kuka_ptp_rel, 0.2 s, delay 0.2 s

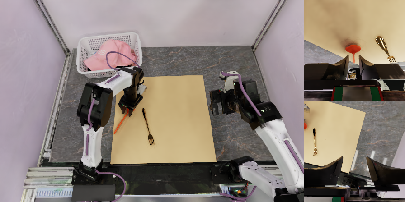R joints 15 57 58 -48 0 0, 251 -234 211, 67 18 -72, 27 -96 0, 82. L joints -23 123 89 -64 -1 6, 309 179 24, -12 7 -99, -50 -87 0, 32. Camera -140 38 963, 48 2 -88, -1 -100 -2

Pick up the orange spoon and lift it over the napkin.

R: GRIP(81.8)
L: PTP_REL {A1 -0.01, A2 0.06, A3 0.06, A4 -0.10, A5 0.00, A6 -0.03}
L: GRIP(32.7)
